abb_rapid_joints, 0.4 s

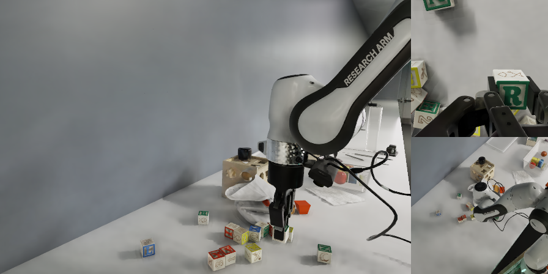R joints -3 -1 13 -146 -2 146 -7, 451 73 88, 1 -1 -100, -32 95 -2, 30. Camera 141 588 413, 73 -65 -19, -66 -75 2
MoveAbsJ [-3.3,-1.4,12.8,-145.7,-2.0,145.9,-6.8], vmax, fine, tool0;
g_MoveTo 30.2;

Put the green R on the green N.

MoveAbsJ [-7.6,-9.7,4.5,-156.3,0.7,147.5,-31.8], vmax, fine, tool0;
g_MoveTo 0.0;
